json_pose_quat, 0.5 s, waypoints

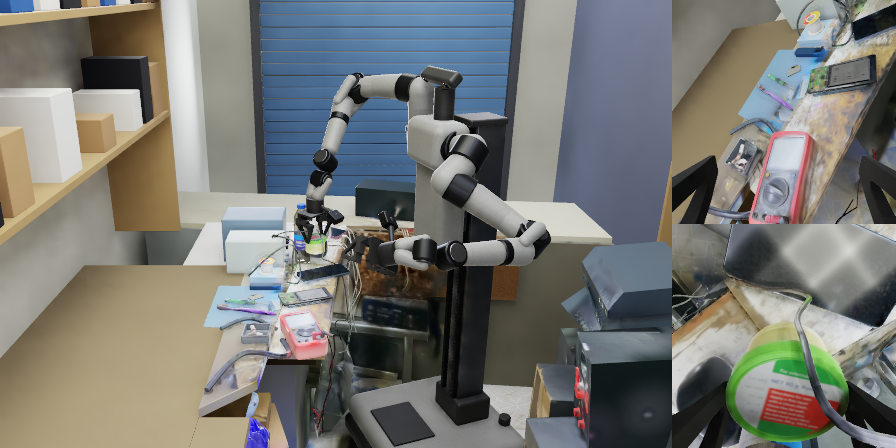R 306 -223 106, 0 0 -100, 88 47 0, 70. L 353 256 226, 45 -80 -40, -83 -20 -53, 89. Camera 920 1636 866, -33 -88 -34, -94 35 0
{"right": {"position": [0.306, -0.223, 0.106], "rotation": [0.002, 0.516, 0.857, -0.001], "gripper": 0.070}, "left": {"position": [0.353, 0.256, 0.226], "rotation": [0.119, 0.563, -0.620, 0.533], "gripper": 0.089}}

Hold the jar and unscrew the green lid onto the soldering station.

{"right": {"position": [0.303, -0.199, 0.203], "rotation": [-0.002, 0.513, 0.858, 0.001], "gripper": 0.055}, "left": {"position": [0.348, 0.152, 0.200], "rotation": [0.309, 0.531, -0.612, 0.498]}}
